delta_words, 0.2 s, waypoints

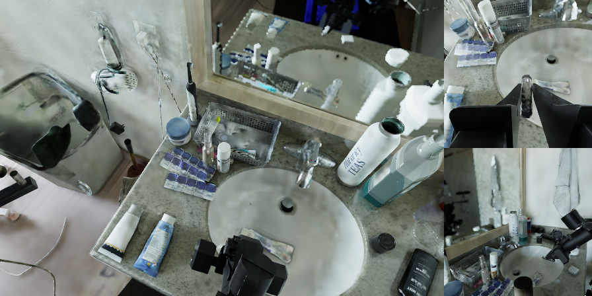R 39 654 140, 9 66 74, 95 16 -26, 13. Camera 755, 0 86 52, 100 0 0

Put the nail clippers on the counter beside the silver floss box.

R left 12 down 34 near 56 tipnear 1 cw 2 close 5
